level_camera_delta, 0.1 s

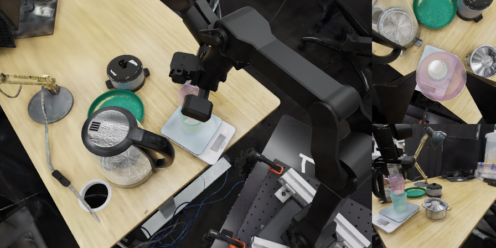R 19 502 338, -32 94 9, 22 -1 97, 71. Camera 698, 0 89 46, 100 0 0

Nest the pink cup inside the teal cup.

R500505500500500500494
